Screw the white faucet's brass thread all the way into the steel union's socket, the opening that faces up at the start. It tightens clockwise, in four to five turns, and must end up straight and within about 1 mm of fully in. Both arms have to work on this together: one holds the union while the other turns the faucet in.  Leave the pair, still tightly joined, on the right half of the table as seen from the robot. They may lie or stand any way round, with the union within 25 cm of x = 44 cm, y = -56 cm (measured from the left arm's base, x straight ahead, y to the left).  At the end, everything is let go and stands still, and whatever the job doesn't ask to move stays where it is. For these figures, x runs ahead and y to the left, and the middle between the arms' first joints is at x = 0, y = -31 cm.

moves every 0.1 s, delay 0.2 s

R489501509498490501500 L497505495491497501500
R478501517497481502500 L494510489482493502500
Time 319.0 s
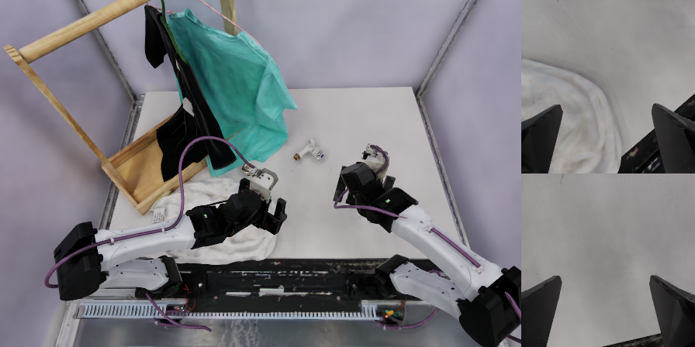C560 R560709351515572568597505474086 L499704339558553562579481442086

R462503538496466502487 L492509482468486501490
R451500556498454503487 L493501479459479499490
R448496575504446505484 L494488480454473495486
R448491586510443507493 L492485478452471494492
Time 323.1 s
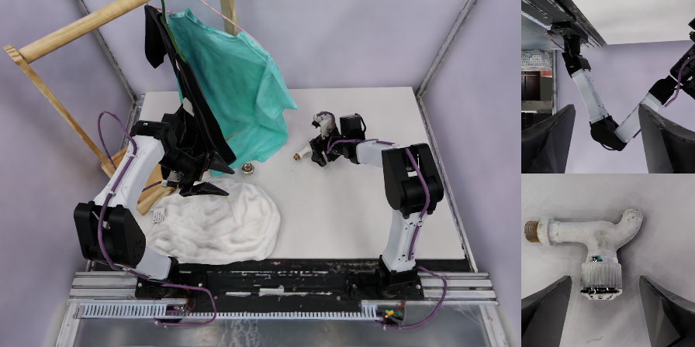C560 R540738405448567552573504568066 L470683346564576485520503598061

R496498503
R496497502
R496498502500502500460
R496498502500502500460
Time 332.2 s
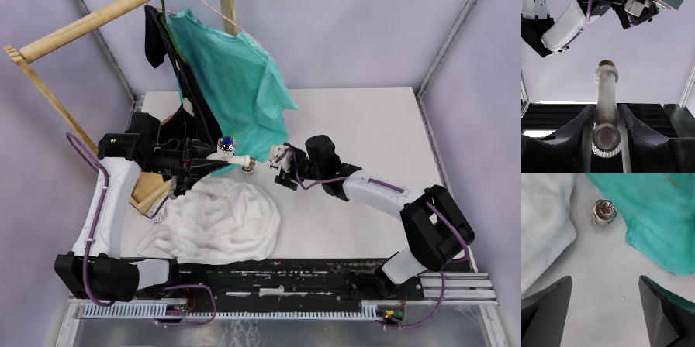C560 R501712373421549537526473593065 L474645341595532500497508600023

R463516524487501518500 L499489495496500496490
R475514514493499510500 L499490496497500496490
R487506504497498505500 L499490496498500496490
R491498500500497504500 L499490497499500496490
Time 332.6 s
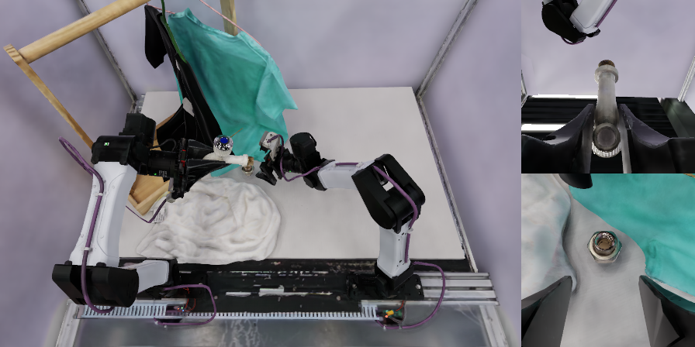C560 R488724383415540534537500593065 L473642339595530501496511599023

R494496499500497503500 L499492497499500497490
R495497498500497502500 L499494498
R496499498500496502500 L500497498
R496500497500496501500 L500499499
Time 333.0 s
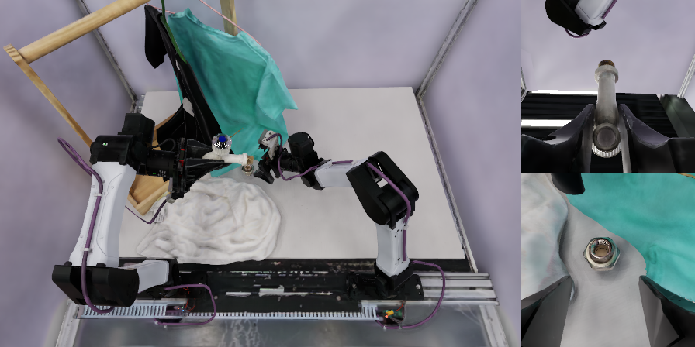C560 R486725385414539534538502593065 L473641339596528500496512599023

R497501497500497501500
R497501497
R499501498
hold
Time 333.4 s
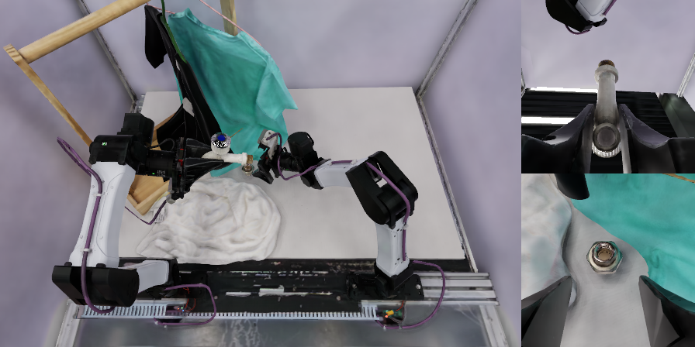C560 R486724384413537532536503593065 L473640338596527500496513599023

hold
hold
hold
hold
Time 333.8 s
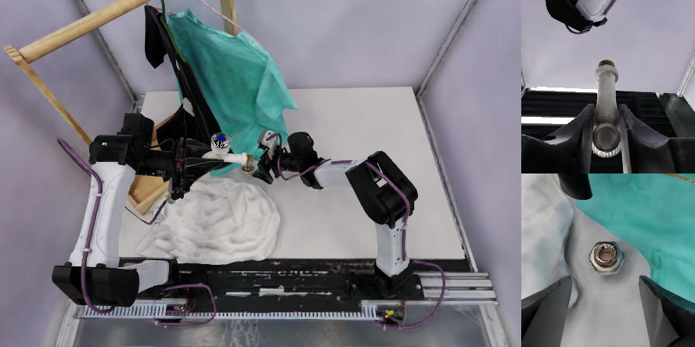C560 R485724384413537531535503594065 L473640338596527500496513599023

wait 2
R495505503
R490509506501500500500
R482517509
R476521509
R475519508501500500500
R478516508
R484509508
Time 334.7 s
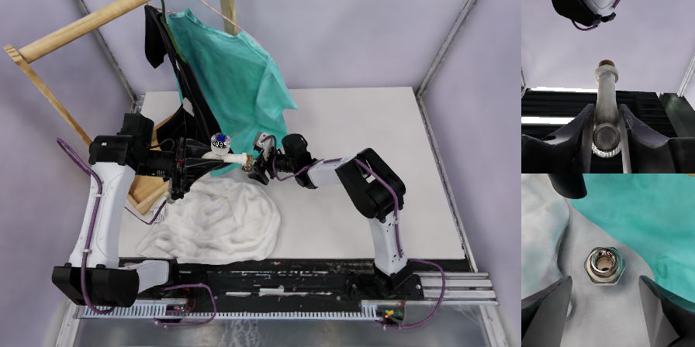C560 R480731386412538530533503594065 L473640338596527500496512599023

R489505508501502501500
R493501506
R496499504
R497498502
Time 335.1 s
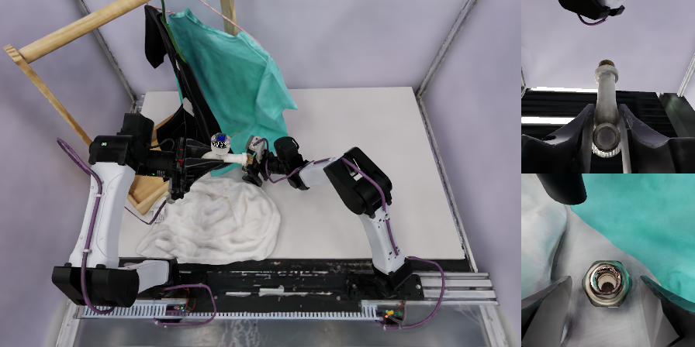C560 R476735387412538529532502595065 L473640338596527500496512599023

R498498502
R498498502500502500465
R498499502499502500465
R498499501499501500475
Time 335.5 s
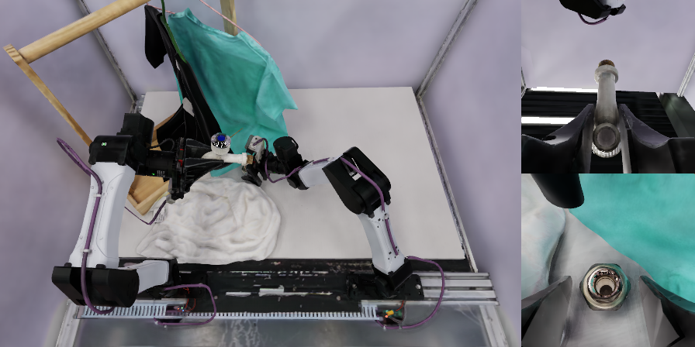C560 R475735388412537529532502595061 L473640338596527500496512599023

R499499501499501500488
R500499500500500500488
R500499500500500500488
R505500496498499496490
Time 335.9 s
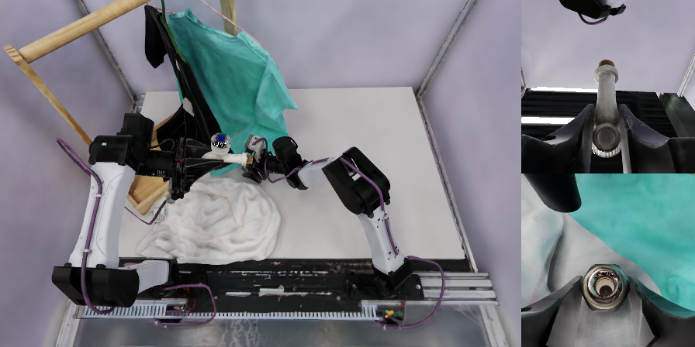C560 R475735388412537530533503594044 L473640338596527500496512599023

R510502493495499492490
R524504485490497480490
R538507476485495468490
R557503470485493462490
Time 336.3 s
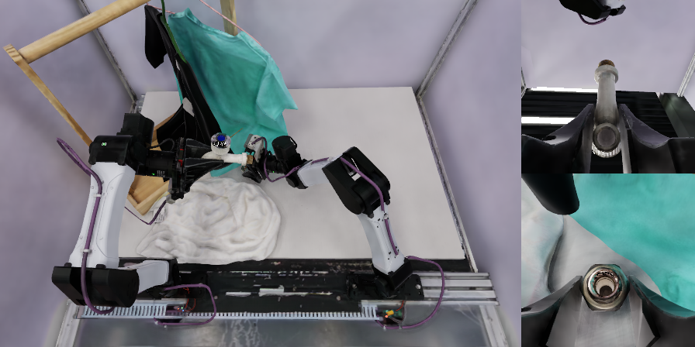C560 R475735388413539529533504594044 L473640338596527500496512599023

R570499468486491460490
R578496469488490463490
R582492475491490466490
R584492478493490468490
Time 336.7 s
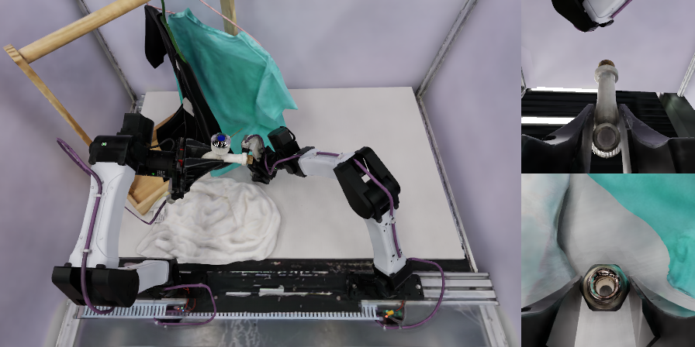C560 R486736382428567518529506595044 L473640338596527500496512599023

R582490478494490469490
R579491478494490467490
R577492480494490465490
R565495483494492465490
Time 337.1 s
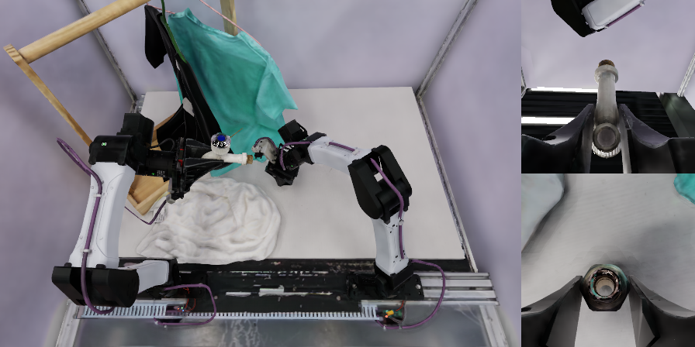C560 R508737377451587507525506597044 L473640338596527500496512599023

R555499486494495465490
R538505488493497468490
R527513489491498470490
R515516487491498477490
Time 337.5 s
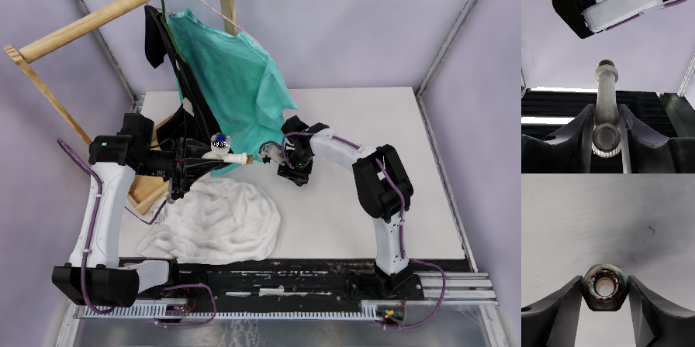C560 R523735376478598504522501597044 L473640338596527500496512599023

R508513488492498483490
R510504488494499489490
R512499490495500492490
R513497490496500494490
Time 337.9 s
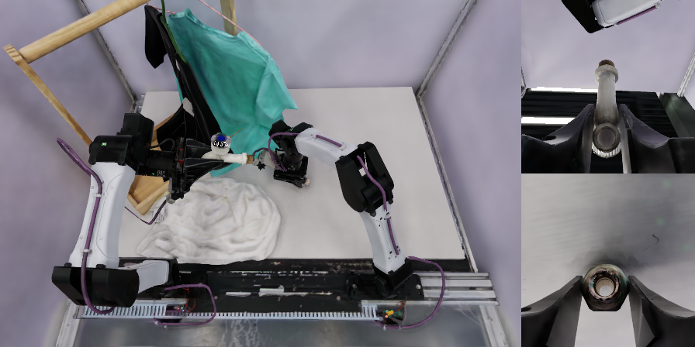C560 R523741376496600500520501598044 L473640338596527500496512599023

R513497489495500495490
R512498490495500495490
R511498489495500496490
R510498491496500496490
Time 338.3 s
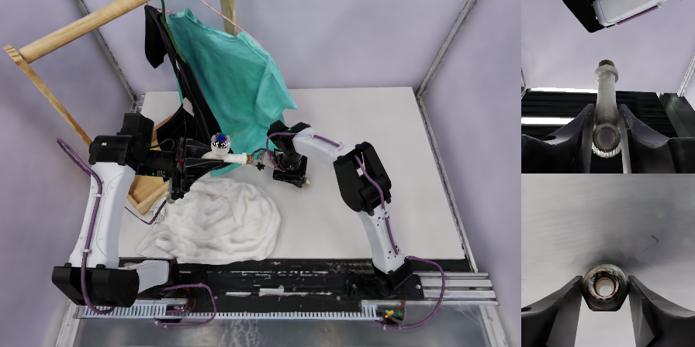C560 R524740376498600500519501598044 L473640338596527500496512599023

R508499493497500497490
R505499496
R503499498
hold
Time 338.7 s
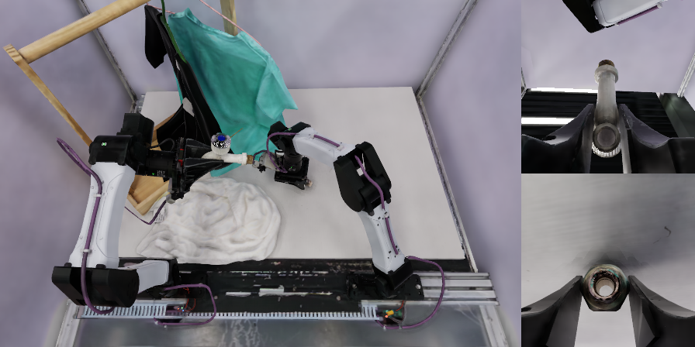C560 R526740374501600496519504598044 L473640338596527500496512599023

hold
hold
hold
R499500501501500501523
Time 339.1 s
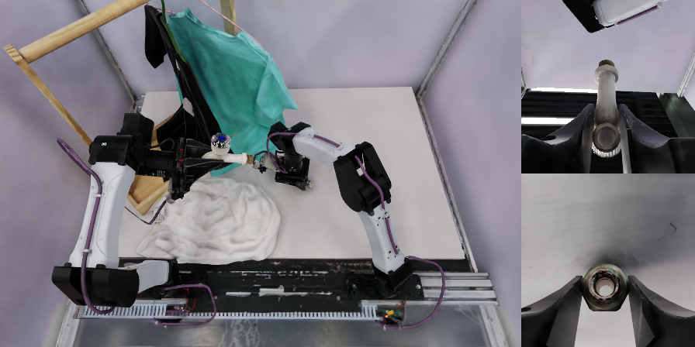C560 R526740373502600495519504598044 L473640338596527500496512599023

R499500501501500501523
R499500500501500501520
hold
hold
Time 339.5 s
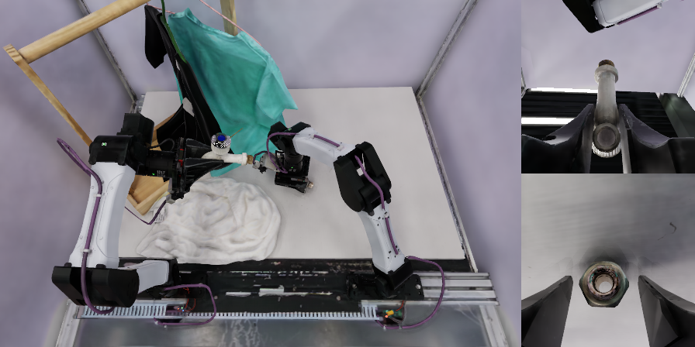C560 R526740373502600495519504598065 L473640338596527500496512599023

hold
hold
R497494500500500503500
R494488501500499506500
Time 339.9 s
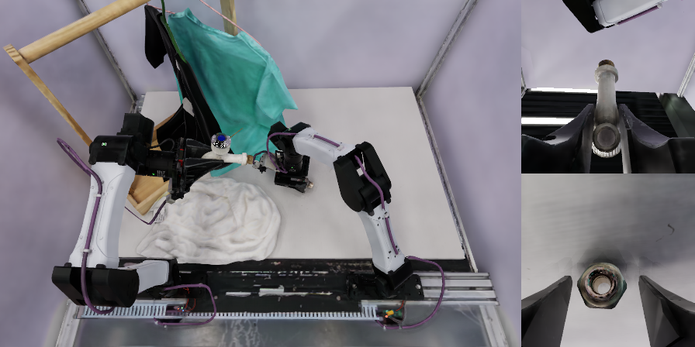C560 R526740374502600496519504598065 L473640338596527500496512599023

R486479506504498521500
R478471510508496536500
R479466511511495548500
R478463516514495556500
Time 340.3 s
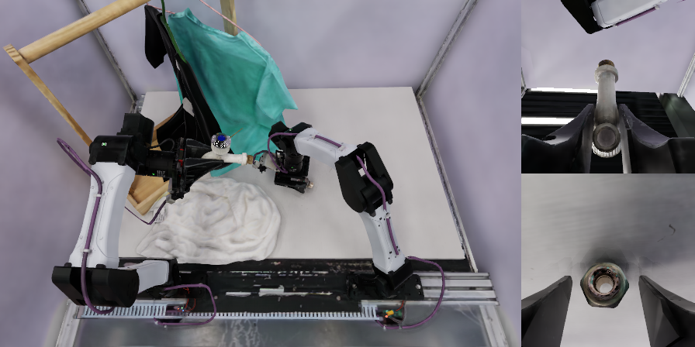C560 R525739373495600496519504598065 L473640338596527500496512599023

R478467517515494558500
R477472516515493559500
R477475515516491559500
R478474514518491559500
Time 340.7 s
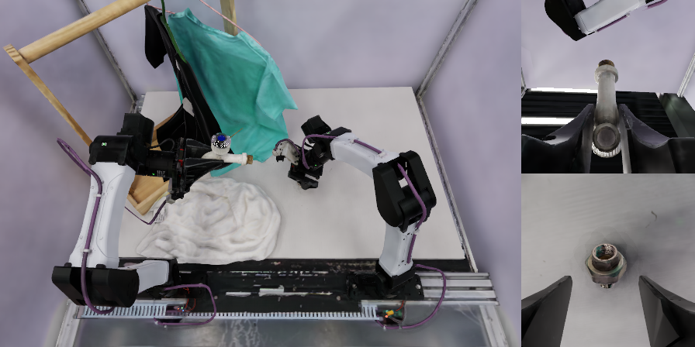C560 R526731373452588507520503598065 L473640338596527500496512599023

R482473512520490557500
R486471511522490556500
R489475508520492549500
R493483504516493542500
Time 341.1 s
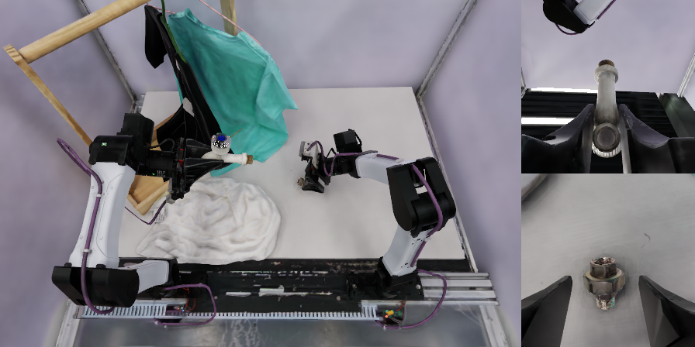C560 R524732374417554515519502598065 L473640338596527500496512599023

R497504496506495531500
R502519491498497522500
R502514493498497515500
R500501497501497509500
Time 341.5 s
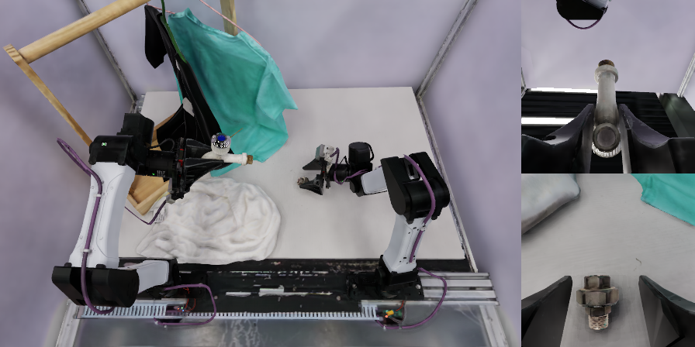C560 R523732375405523519519500598065 L473640338596527500496512599023

R498490501504496506500
R499491500504496504500
R499496498502496503500
R500497498501497503500
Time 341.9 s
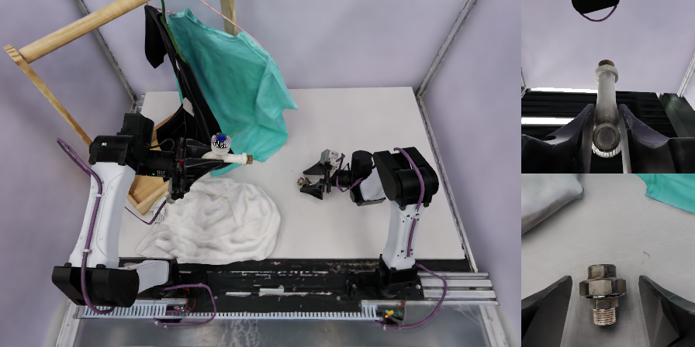C560 R523735374403515519520503598065 L473640338596527500496512599023

R500499499500498502500
hold
R500504500
R500505500
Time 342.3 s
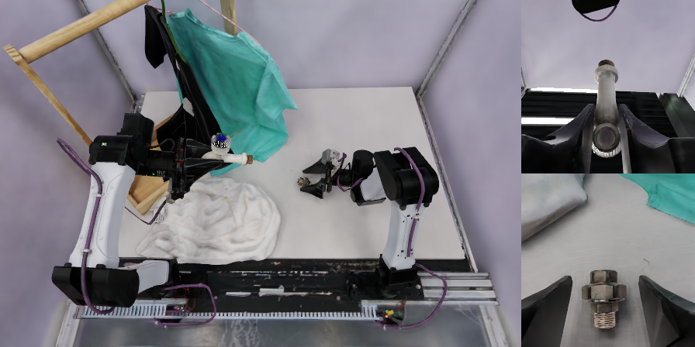C560 R523733374402512517517501599065 L473640338596527500496512599023

R500503501
R500501502
R500499502
R500499502
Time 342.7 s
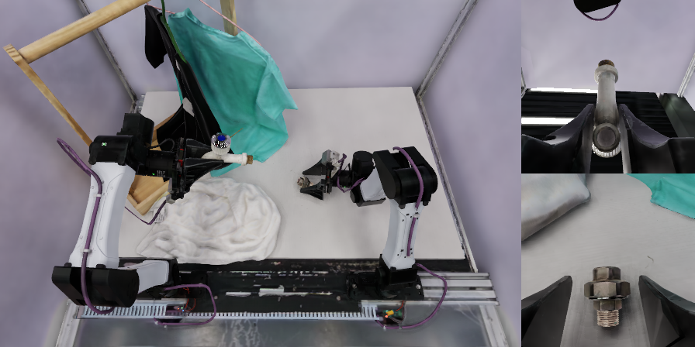C560 R523734373402512516516503599065 L473640338596527500496512599023

R500499502
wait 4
R498503500500499500500
R496505500501498500500
R495508500501497500500
R493511498500496500500
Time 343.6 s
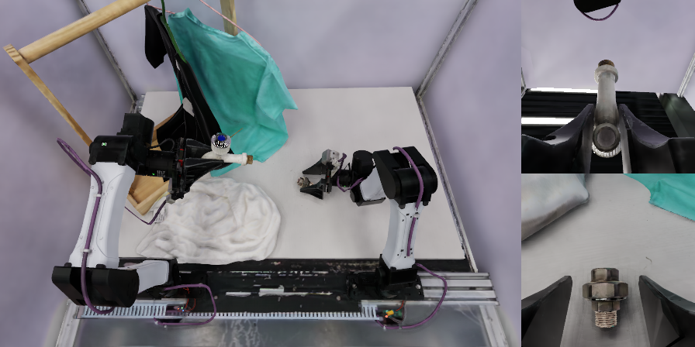C560 R523734374402512516516502599065 L473640338596527500496512599023

R494508497500497500500
R495505496501497500500
R495502495501497500500
R495501495501497500500
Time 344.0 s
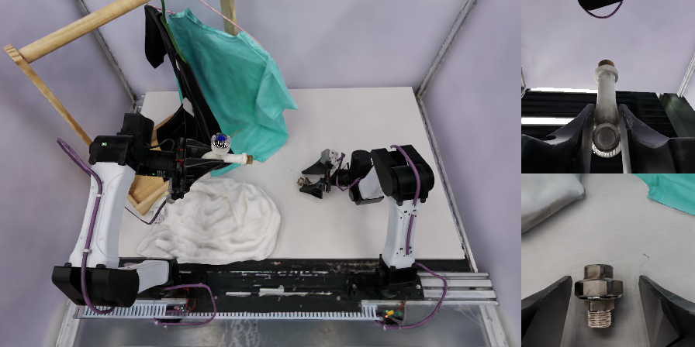C560 R523736375402513516516504599065 L473640338596527500496512599023

R495501495501497500465
R495501496501497500465
R496501496501497500475
R497501497501498500488
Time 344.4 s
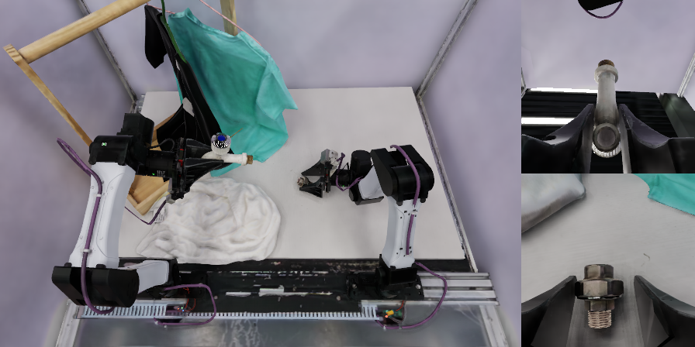C560 R523736375402513515516504599050 L473640338596527500496512599023

R498501497500499500488
R499501498500499500488
R501497498499500500490
R502492497498500500490
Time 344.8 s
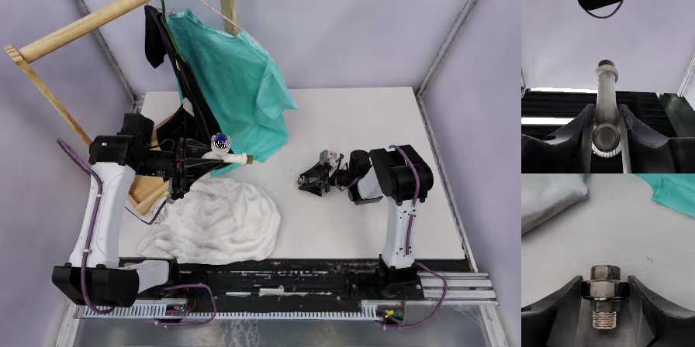C560 R522736375402513514514502599044 L473640338596527500496512599023

R501479497504501498490
R500466497511502496490
R496449494529503494490
R493437493544504492490
